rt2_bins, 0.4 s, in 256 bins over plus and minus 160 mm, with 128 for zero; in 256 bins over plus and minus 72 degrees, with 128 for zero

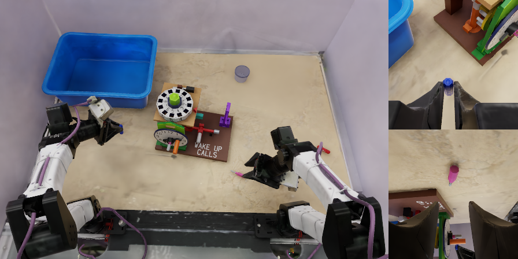R 170 -191 59, 5 31 -95, -96 28 4, 38. L 283 245 146, 57 -72 -39, -78 -62 0, 13. Camera -158 -1 963, 47 0 -88, 2 -100 2

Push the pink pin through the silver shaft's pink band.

0 126 129 109 127 129 129 187 128 128 128 128 128 128 255
